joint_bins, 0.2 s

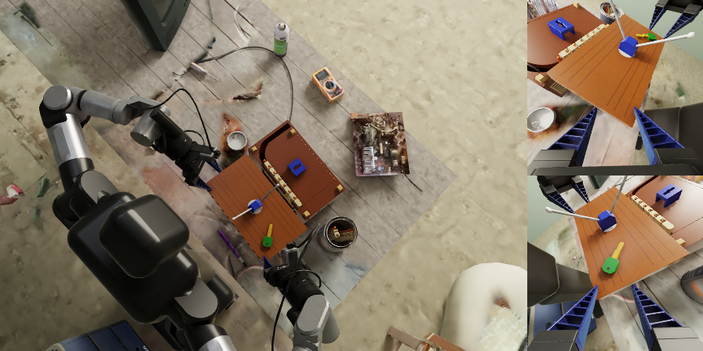R joints -63 -124 75 -122 21 -54 22, 250 -252 204, 15 72 -67, 82 -47 -33, 63. L joints -48 81 -33 -134 104 52 89, 287 53 203, 10 -73 -68, -87 -39 29, 71. Camera 210 -256 1451, 15 16 -97, 70 -71 -1

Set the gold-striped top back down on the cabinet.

125 151 113 152 138 118 149 154 112 112 125 158 135 145 140 172
